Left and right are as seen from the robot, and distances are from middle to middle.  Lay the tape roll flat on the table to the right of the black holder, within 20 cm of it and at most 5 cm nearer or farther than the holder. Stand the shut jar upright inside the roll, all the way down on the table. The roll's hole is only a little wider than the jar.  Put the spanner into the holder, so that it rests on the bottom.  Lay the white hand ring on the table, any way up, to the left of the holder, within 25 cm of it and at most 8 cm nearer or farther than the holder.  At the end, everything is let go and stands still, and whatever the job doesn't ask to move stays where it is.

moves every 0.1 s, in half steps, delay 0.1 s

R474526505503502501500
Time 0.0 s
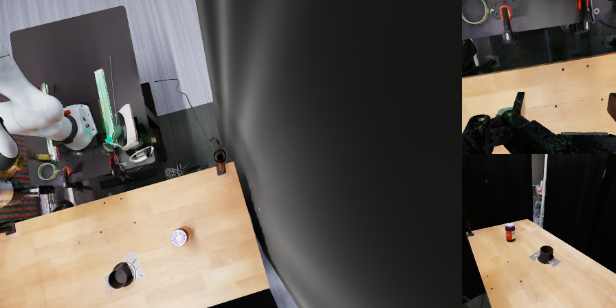C580 R337734255499600506600500510088e310660368

R447550513506506500500
R410584521511508500500
R383608523511510500500
R368620524511510500500
R365626527511510500500
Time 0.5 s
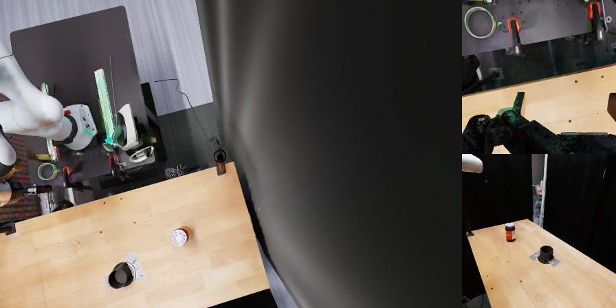C580 R324748259500599513600499504088e312659367

R367626527513510500500
R367626527513510500500
R367626527515510499500
R367628527515510501500
R371632531517510500500
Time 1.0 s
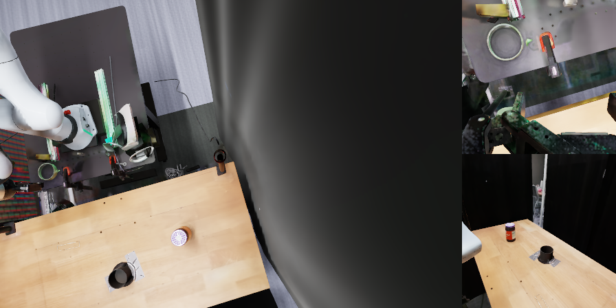C580 R300771265503598520600498495088e315654357

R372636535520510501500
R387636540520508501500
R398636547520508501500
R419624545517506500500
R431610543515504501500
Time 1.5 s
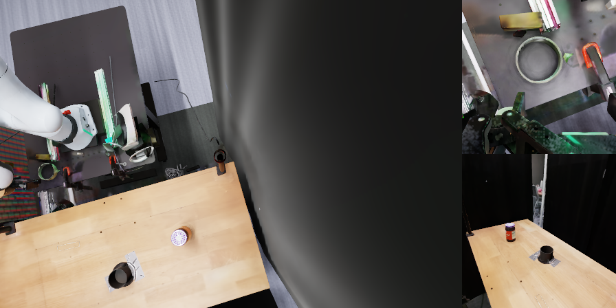C580 R283794273506596528599498487088e313647332

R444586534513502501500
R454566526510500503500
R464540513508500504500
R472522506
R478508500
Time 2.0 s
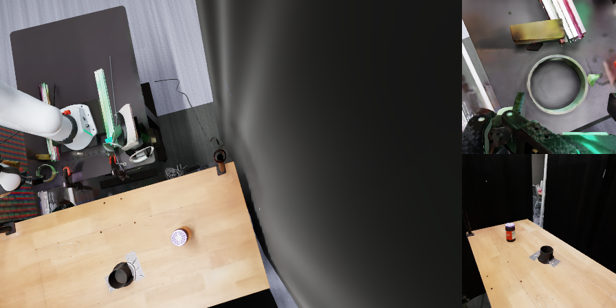C580 R278806278506594535599499484088e308647312

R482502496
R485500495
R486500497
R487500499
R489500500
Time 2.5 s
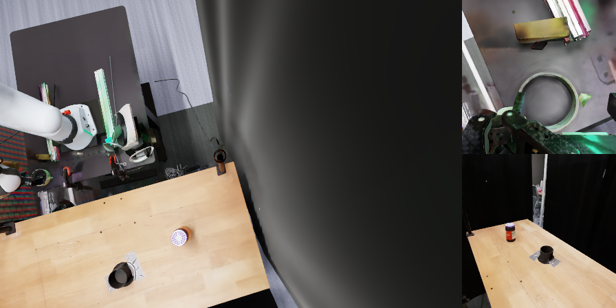C580 R276806277506594534599500484088e308647310

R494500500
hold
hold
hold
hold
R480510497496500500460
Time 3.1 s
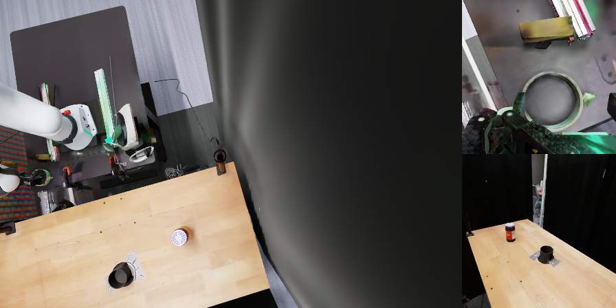C580 R275806278505594534599500485088e307647309

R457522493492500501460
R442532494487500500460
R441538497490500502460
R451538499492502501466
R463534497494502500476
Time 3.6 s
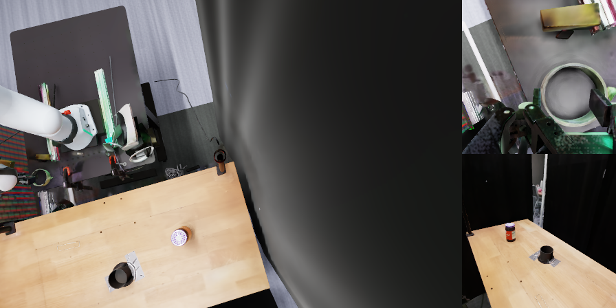C580 R266811277503596528599500487047e305649304

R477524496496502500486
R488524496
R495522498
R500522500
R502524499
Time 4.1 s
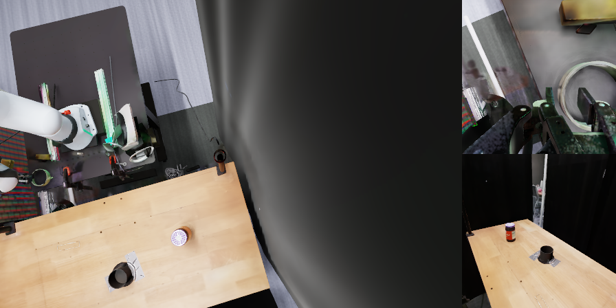C580 R262815277503596526599501487032e302651297

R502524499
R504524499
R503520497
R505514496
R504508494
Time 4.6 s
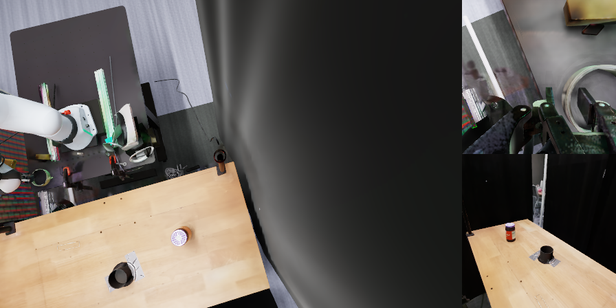C580 R262819278503596527599501487032e301653293

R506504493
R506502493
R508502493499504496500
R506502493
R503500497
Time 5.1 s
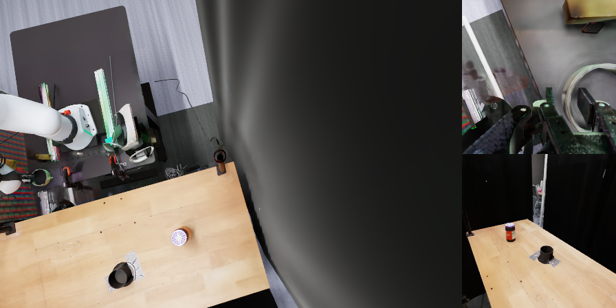C580 R262819277504597526599500486032e300653292

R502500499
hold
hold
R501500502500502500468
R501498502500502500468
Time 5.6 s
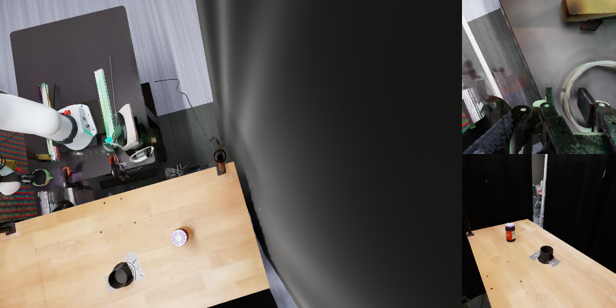C580 R262819277504597526599500486030e300654291

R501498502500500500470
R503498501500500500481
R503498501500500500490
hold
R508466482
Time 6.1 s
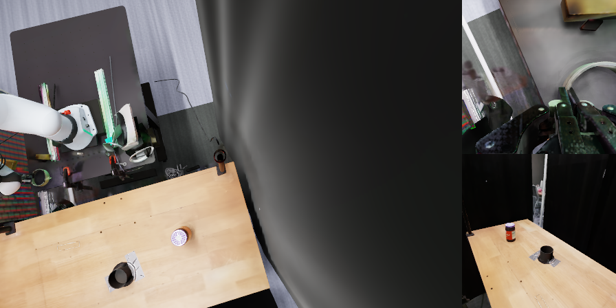C580 R262819277504597526599500485004e301653293

R514436465500498500500
R529400429500496500496
R544374400499494503496
R564388375497494503496
R581410363497494503496
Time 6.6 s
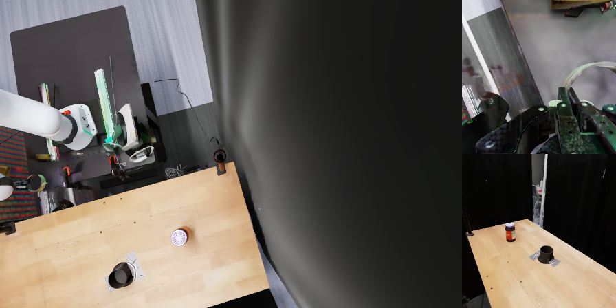C580 R267806265505596526599498488004e305650300

R594446358
R599474354501496502496
R598492352
R596504351505498502496
R591512350507498502496
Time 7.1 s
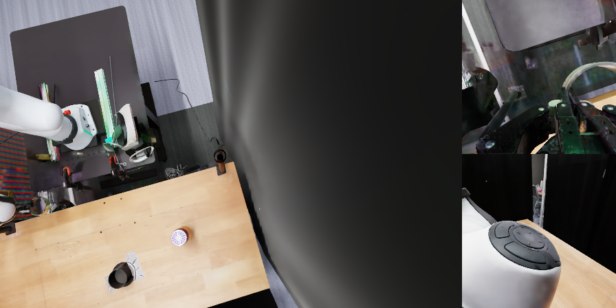C580 R285798238503597523600499493004e312649299

R590514347507498502496
R589516345507498502496
R588514343505498502496
R590514342505498502496
R590514342506498504496
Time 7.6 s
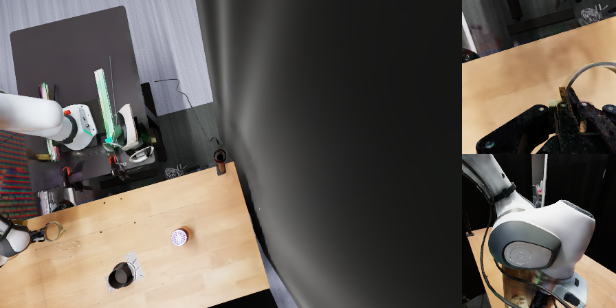C580 R302798211502597524600498497004e317656283

R591514340506498504496
R591516338506500504496
R593518337505500502496
R590520336503500503496
R584532342503500503496
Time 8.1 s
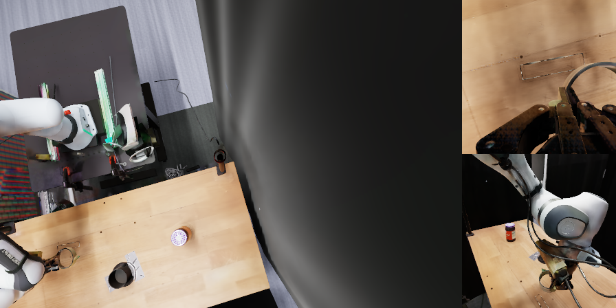C580 R320798183502597525600498501004e322668267

R578544349504500505496
R560560370504500505496
R546570389504500505496
R530572416
R519568437
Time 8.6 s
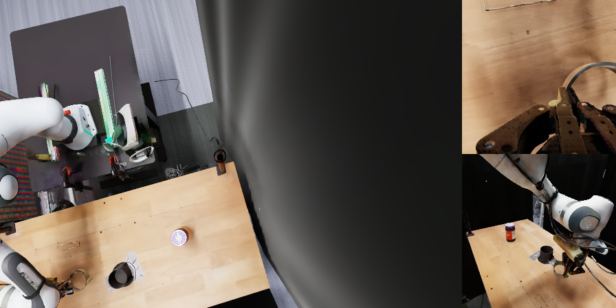C580 R330806162501597525600498504004e325685253

R514558458
R511550472
R510532481
R510518488
R509508490
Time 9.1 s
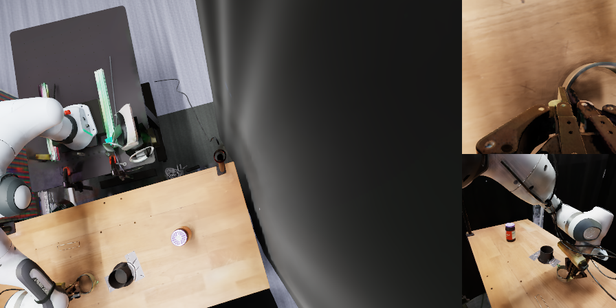C580 R331814158501597526600498504004e326695248

R508504493
R509502495
R507504497
R507506497
R506506498
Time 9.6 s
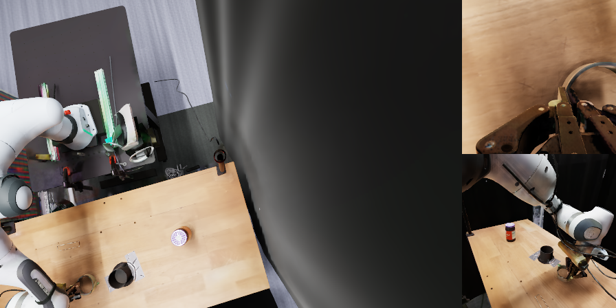C580 R332814157500597526600499503004e326696247

R501504497
hold
R496500500
R494500500
R496500500
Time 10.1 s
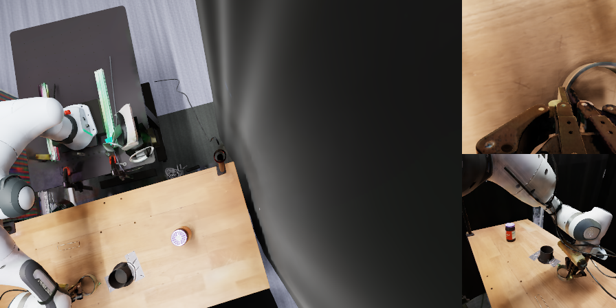C580 R333814157500596526600499502004e327697247

hold
hold
hold
R498500501500498500526
R498500501500498500526
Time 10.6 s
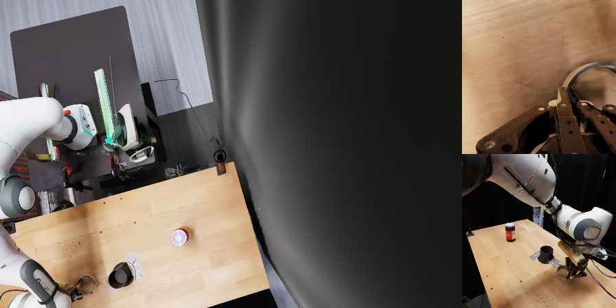C580 R332814157500596526600500502005e327697247

R498500501500498500525
R500500500500498500515
R501498502500498500506
hold
hold
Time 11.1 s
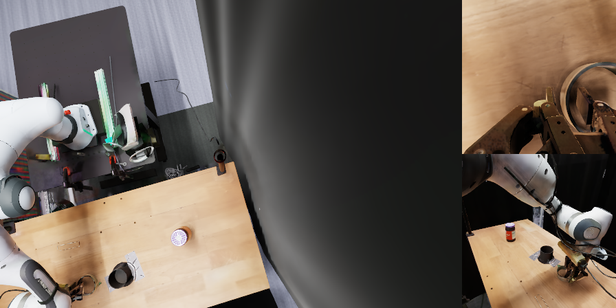C580 R332814157499596526600500502030e327696247

hold
R500462500497498499540
R501426497496496500540
R522380507493496498540
R541346523493494498540
R562332545494494500537
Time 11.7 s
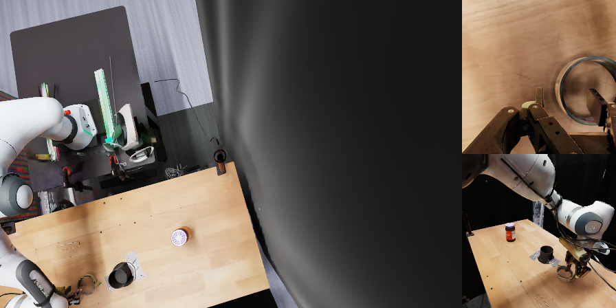C580 R335804154500597523600499504060e328691250

R577334563494494500528
R599362580492494501519
R614390592492496501510
R630430603493496503500
R637460602493498503500
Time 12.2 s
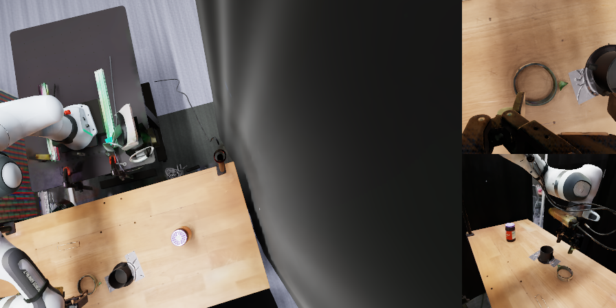C580 R355778163501598519599497510088e333675262

R641484597489498504500
R640496593486498503500
R638500589486498503500
R637498587486498503500
R638494583486498503500
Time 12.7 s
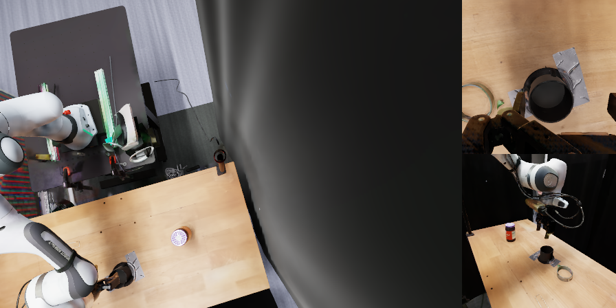C580 R385777179500599515599498513088e340668271

R639494580485496501500
R640494578485496501500
R640494578485498501500
R640494576485498501500
R641494573485498499500
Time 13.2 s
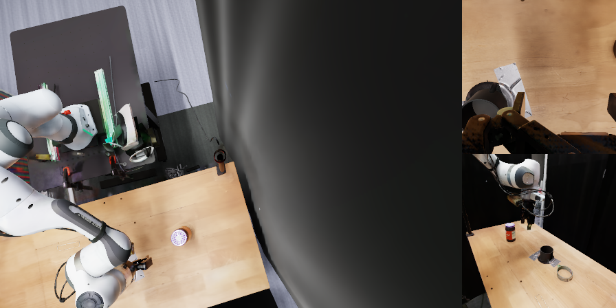C580 R414776194500599510598498517088e348667277

R636500566485498499500
R631504558485498499500
R615512544487500500500
R604518532489500500500
R581522517491500499500
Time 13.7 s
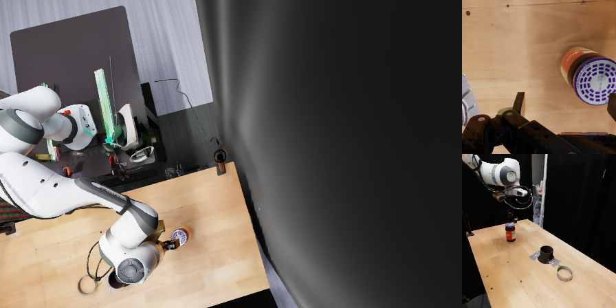C580 R438776208499600505598500521088e355668280

R564522506491500499500
R542516497491502499500
R527508492493502498500
R517502489493504498500
R511500489495504498500
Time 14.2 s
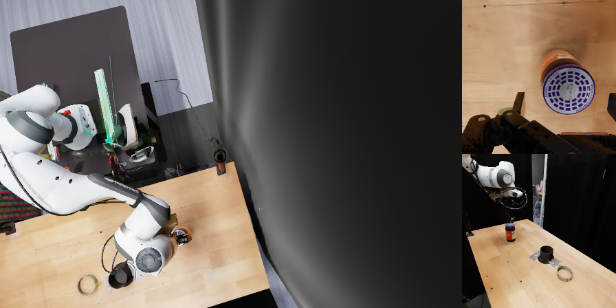C580 R444779210499600503598500521088e359671280

R510500492495502498500
R510502492495502498500
R509502495
R506502498
hold
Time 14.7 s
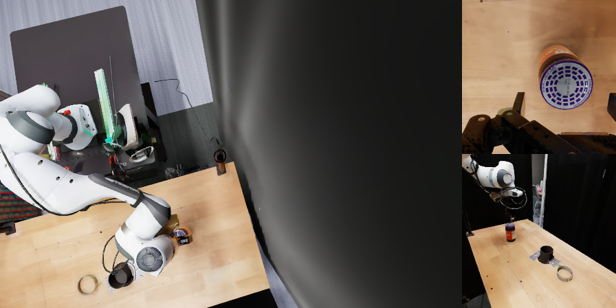C580 R446779209500600501598500520088e359671280

hold
hold
hold
R501530504
R505554507
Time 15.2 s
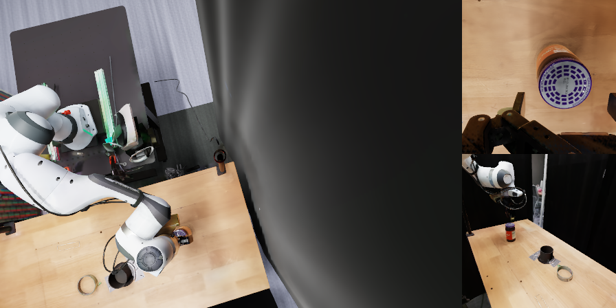C580 R446779208500600500598499520088e360672279

R507570508
R505562509
R502554506
R500542504
R500534504
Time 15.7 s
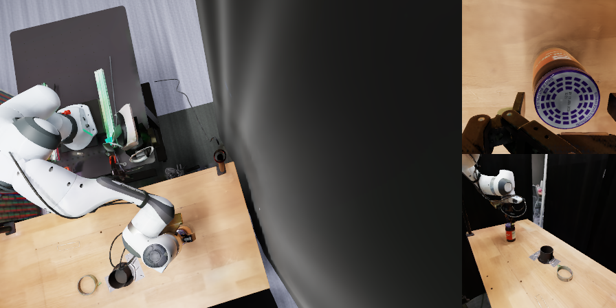C580 R447791209501600501598499520088e362676277

R498528505
R498524505
R498522505
R495520504
R495520504
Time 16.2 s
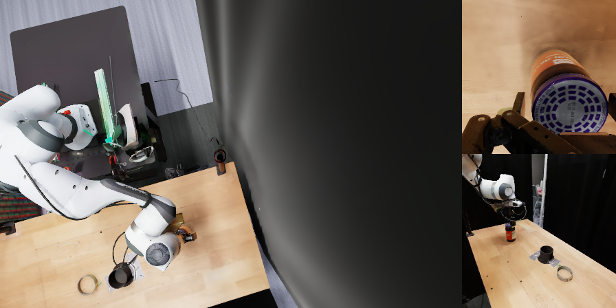C580 R447795209501600501598499520088e363678276

R495520504
R495516504
R495510504
R495504504
R495500504
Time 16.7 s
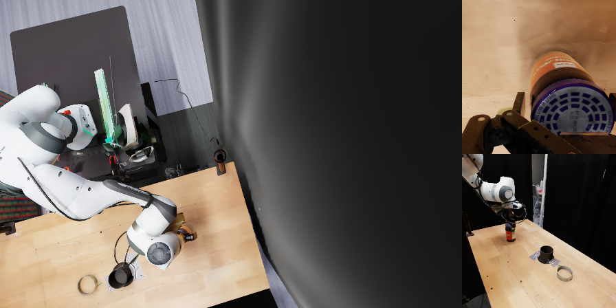C580 R447798209501600501598499520088e364679275

R495500504
R495500504
R495500504
R494498502
R496496501
R496496501
R496494501
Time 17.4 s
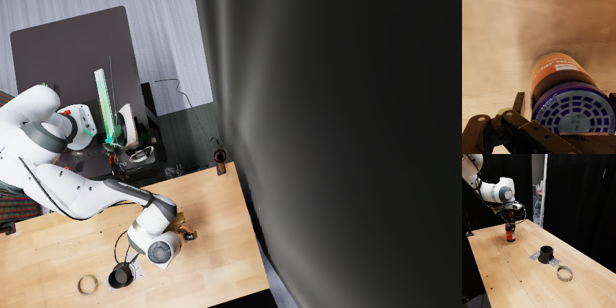C580 R447799209500600501598499520088e364679275

R496494501
R496494501
R498496501
hold
hold
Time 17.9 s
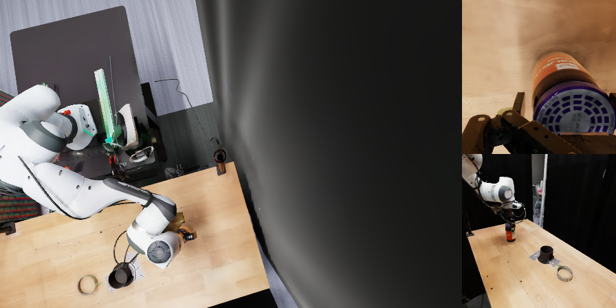C580 R447798209500600500598500520088e364678276

hold
R501502502500500500460
R500500500500500500460
R500500500500500500460
R502498499500500500460
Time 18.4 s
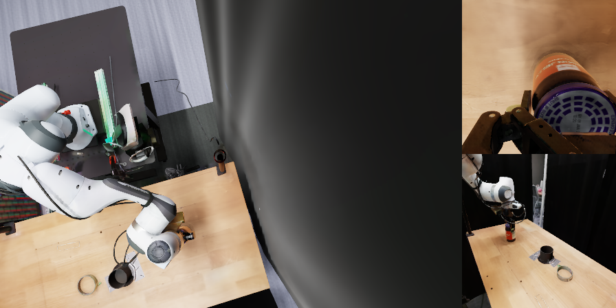C580 R447798209500600500598500520072e364678276

R500498500500500500460
R500498500500500500460
R497464499500500500460
R494428496497500499490
R482384492496500500490
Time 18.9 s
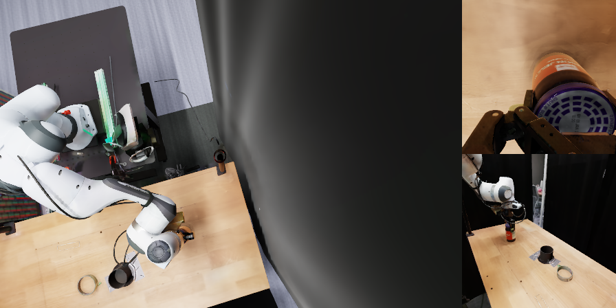C580 R447797209501600500598499520072e363676277

R470346488494500500490
R433352474494500500490
R398374461494500500490
R365420448494498500490
R348458442
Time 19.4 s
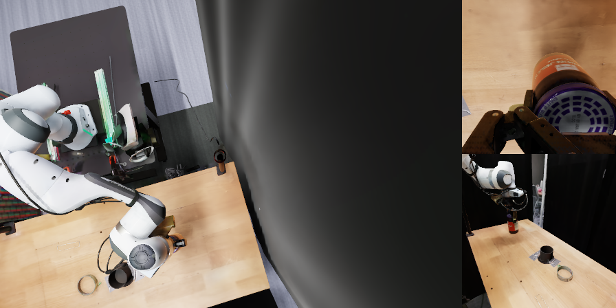C580 R437776203501600494598500518072e355667281

R346480438496496500490
R355486437494494496490
R363486438493494494490
R368482439493494494490
R370478440493494494490
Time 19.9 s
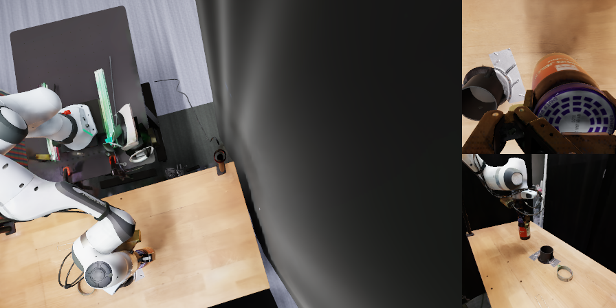C580 R407776189499600491598502518072e344661282

R372476437493494492490
R374476436493494492490
R375476436492494490490
R377476433493496492490
R377476433493496492490
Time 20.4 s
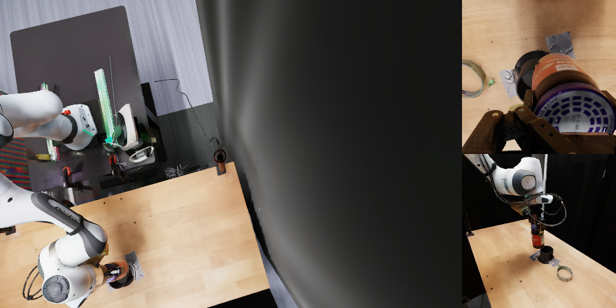C580 R380776177500599487598503518072e336659282

R378478431493496492490
R379478428490494491490
R381480427490494491490
R385482428491494493490
R405500435491494493490
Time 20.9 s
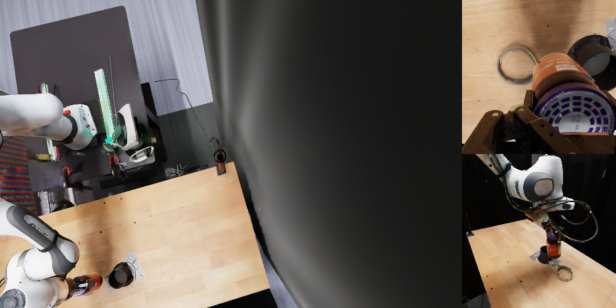C580 R354775166501599484598502518072e330659279

R426520438491494493490
R454544447491494493490
R474562454493496492490
R490562461493496494490
R498552467493496494490
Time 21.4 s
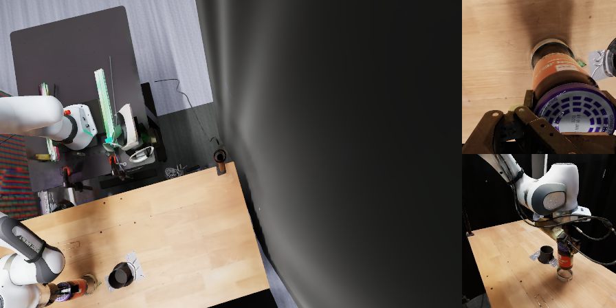C580 R341783161502598481598502518072e327661275

R506528470493496494490
R508506471495496493490
R507492474495496493490
R507484474495496493490
R507484474496496495490
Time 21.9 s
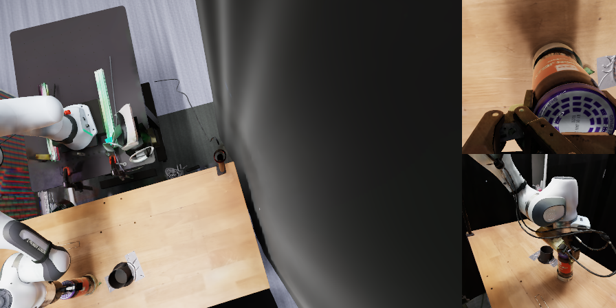C580 R341789160502598480598501518072e327664272

R509484473496496495490
R508486476496496495490
R506492483
R503498490
R500504496
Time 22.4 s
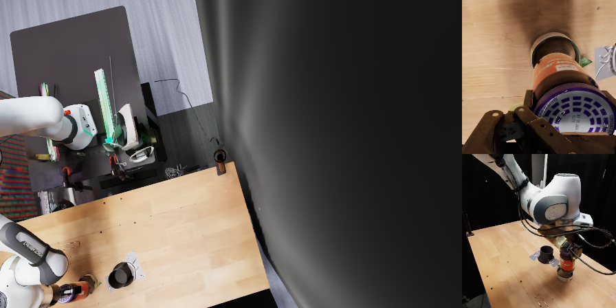C580 R342786157505597478598499520072e327664271

R502506499
R502506499
R503510501
R501512502
R499512503
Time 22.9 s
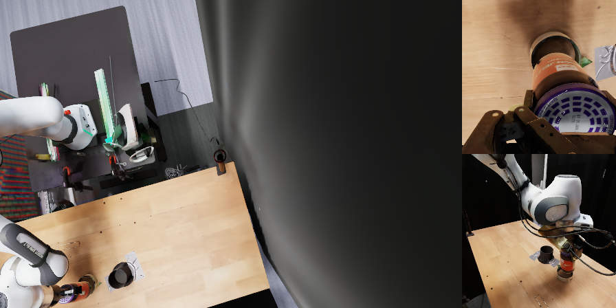C580 R342788157505598479598499521072e327665271

R498512505
R497512510
R497512514
R496512518
R495512521
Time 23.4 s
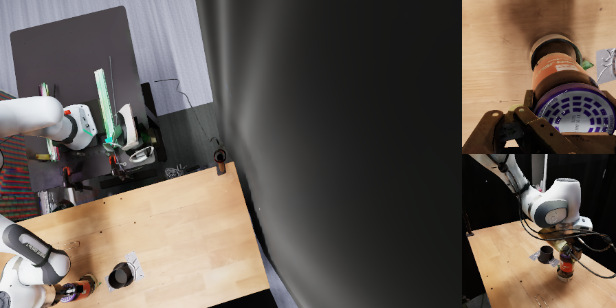C580 R342790157505598479598499520072e327665270

R495512526
R495512526
R495512526
R495510526
R496510517507500502490
